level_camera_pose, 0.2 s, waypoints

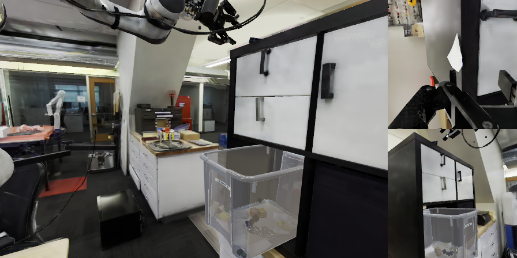R 148 -242 715, 83 35 44, -32 94 -13, 57. Camera 542, 0 15 99, 100 -2 0
R537439429583535544468594487057

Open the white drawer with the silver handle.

R535448424583539539456590504057
